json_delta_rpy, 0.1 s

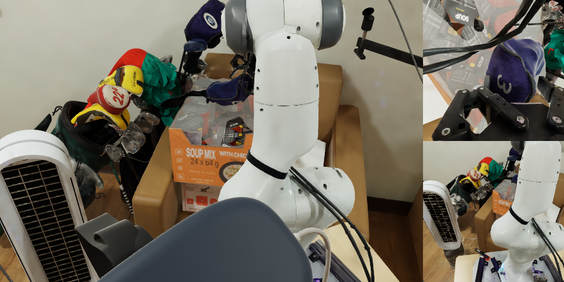R 626 -208 271, 37 32 -87, 75 45 48, 78. Camera -429 326 1045, 70 -28 -66, -38 -93 0

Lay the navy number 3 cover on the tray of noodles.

{"arm": {"position": {"x": -0.1, "y": 0.0, "z": 0.5}, "grip": 0.43}}
